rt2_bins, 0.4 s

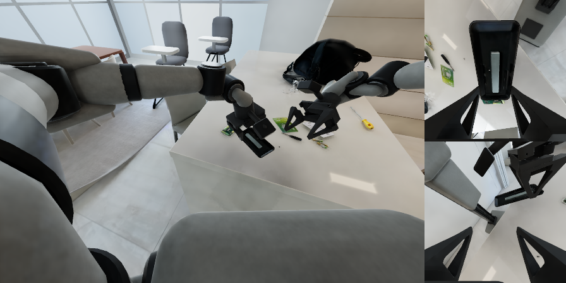R 390 -206 171, -46 70 -55, 88 27 -40, 84. L 432 -68 127, 6 -29 -96, -40 87 -29, 58. Base. Camera 63 61 459, 71 -1 -71, -2 -100 0

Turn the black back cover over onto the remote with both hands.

0 137 151 140 160 163 106 16 132 130 154 94 109 117 107 128 128 128
